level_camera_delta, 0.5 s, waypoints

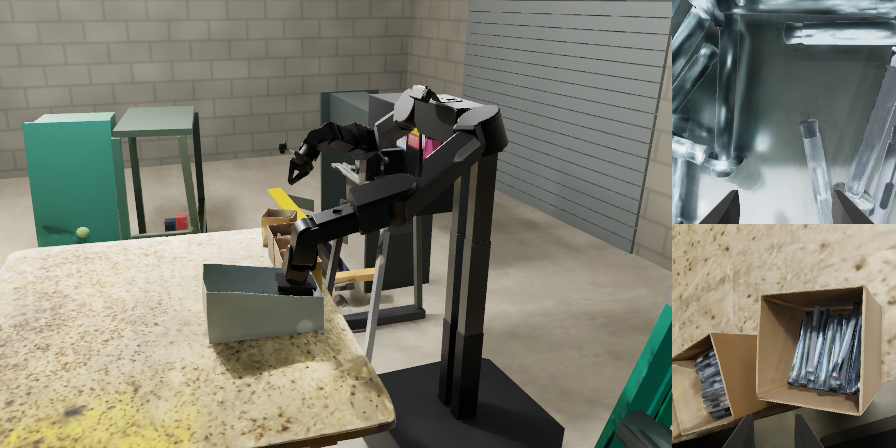R -156 599 2085, -50 74 -44, 9 55 83, 19. L -122 772 1463, -21 97 9, 95 18 27, 43. Camera 817, 0 34 94, 100 0 0

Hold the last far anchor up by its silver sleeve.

R500500500499501500501 L496500508500501499501
